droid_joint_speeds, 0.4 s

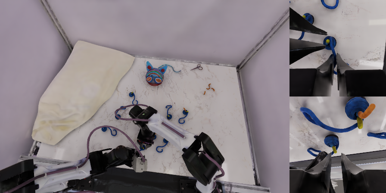R joints 47 114 83 -66 -7 64, 177 -28 52, -17 0 -99, -27 -96 4, 19. L joints -65 79 25 16 3 33, 146 8 39, 27 -73 -63, -92 -1 -38, 5. Camera 54 -30 864, 44 2 -90, 6 -100 1

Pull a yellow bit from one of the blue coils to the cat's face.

[0.00, 0.02, -0.05, 0.07, 0.00, 0.00, 0.77, 0.00, 0.00, 0.00, 0.00, 0.00, 0.00, 1.00]
